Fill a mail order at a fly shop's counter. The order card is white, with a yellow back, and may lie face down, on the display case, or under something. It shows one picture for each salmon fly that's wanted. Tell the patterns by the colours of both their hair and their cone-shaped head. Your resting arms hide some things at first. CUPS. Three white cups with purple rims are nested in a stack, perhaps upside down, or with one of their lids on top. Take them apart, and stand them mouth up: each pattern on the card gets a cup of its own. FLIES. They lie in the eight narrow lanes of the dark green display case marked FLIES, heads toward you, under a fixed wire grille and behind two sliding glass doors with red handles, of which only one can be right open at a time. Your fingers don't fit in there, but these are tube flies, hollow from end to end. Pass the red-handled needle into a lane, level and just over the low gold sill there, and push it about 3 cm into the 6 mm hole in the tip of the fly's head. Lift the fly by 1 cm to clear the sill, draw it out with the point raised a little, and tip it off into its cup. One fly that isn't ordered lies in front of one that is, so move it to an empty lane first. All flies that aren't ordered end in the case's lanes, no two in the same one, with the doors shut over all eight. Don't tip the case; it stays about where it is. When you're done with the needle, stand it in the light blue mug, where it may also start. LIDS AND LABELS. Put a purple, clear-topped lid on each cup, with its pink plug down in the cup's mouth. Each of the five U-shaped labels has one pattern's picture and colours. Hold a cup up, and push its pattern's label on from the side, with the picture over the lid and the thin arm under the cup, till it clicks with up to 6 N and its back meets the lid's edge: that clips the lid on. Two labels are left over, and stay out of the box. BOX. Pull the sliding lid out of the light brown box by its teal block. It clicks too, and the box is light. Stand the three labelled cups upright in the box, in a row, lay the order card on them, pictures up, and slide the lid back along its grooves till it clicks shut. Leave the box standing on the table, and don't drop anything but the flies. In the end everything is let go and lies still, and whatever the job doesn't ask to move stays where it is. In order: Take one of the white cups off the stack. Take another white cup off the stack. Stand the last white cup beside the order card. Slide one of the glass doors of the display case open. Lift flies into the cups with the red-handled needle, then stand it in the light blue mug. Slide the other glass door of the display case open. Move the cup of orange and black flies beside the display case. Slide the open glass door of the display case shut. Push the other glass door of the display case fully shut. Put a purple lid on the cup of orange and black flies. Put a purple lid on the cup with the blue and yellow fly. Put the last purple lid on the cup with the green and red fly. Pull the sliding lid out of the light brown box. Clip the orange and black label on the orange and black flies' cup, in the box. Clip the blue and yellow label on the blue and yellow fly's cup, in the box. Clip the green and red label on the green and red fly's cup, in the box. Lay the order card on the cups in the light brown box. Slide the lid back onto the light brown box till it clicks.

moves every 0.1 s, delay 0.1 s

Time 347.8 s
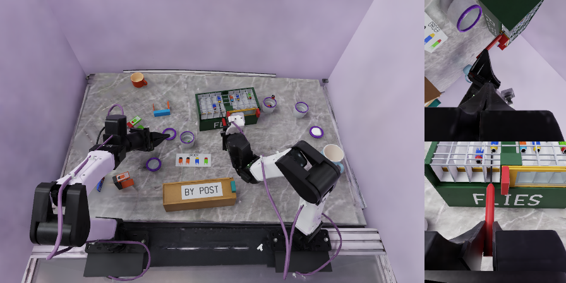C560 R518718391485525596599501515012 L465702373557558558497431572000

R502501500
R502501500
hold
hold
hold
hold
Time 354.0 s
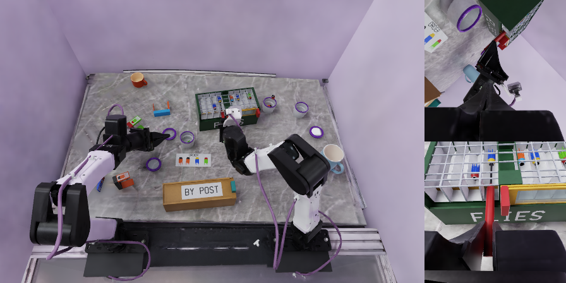C560 R517718400490524597599502510012 L465702373557558558497431572000

R498494500
R499495500
R499496499
R499497499
R500499498
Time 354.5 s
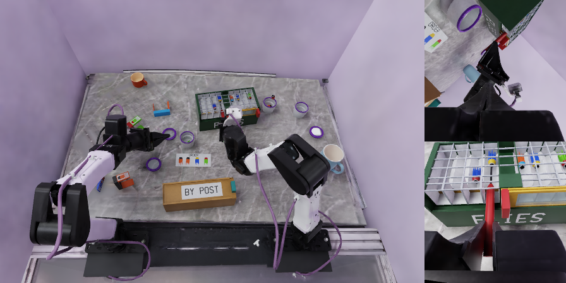C560 R516717400489522597599503510012 L465702373557558558497431572000

R501500498
R502500498
R502500498
R502501497
R502501497
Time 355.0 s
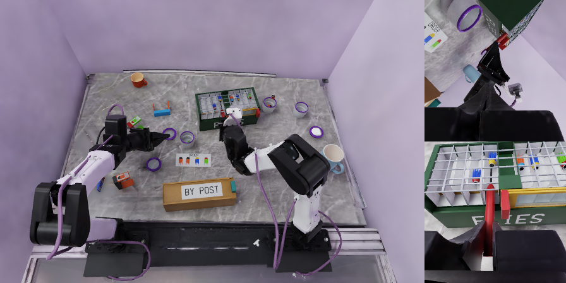C560 R517716400490521597599504510012 L465702373557558558497431572000

R501501497
R501501496499499500490
R501501496
R501500496
R499497498
R498496499
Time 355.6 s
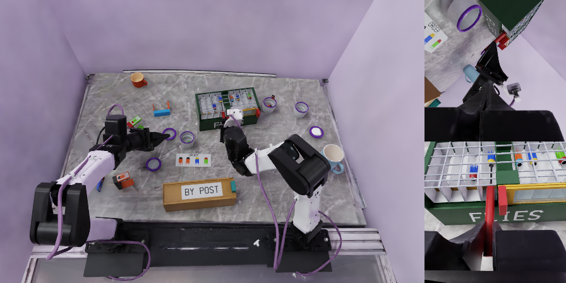C560 R517717400490522597600503509012 L465702373557558558497431572000

R498497499
R498499498
R498499498
R498500498
R498501497
